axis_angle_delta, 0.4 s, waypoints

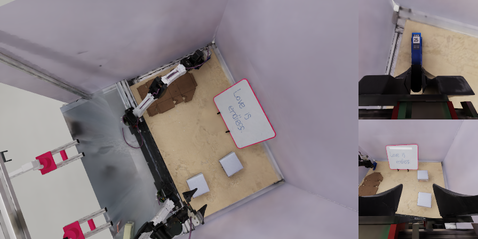R 196 -277 454, 97 8 -21, 7 -100 -6, 89. L 630 471 34, 67 16 -73, 22 -97 -1, 26. Camera 236 43 1490, 4 8 -100, 89 -45 0

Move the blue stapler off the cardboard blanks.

right position: 0.0 0.0 0.0
left position: 0.6 -0.1 -0.3; rotation: -0.13 -0.95 -0.27 1.8; gripper: 1.2
